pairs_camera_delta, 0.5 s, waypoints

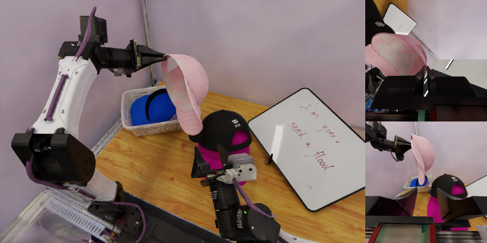R 68 73 513, -17 -89 42, 97 -9 21, 56. L -62 -188 582, 86 -10 50, -10 -100 -3, 3. Camera 732, -1 -68 -73

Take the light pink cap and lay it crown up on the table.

R: position x=-4 y=-2 z=-2 rotation rx=+0.4 ry=-0.2 rz=-1.0 grip=-1 | L: position x=+1 y=+0 z=-1 rotation rx=-0.8 ry=+1.0 rz=+0.0 grip=-3
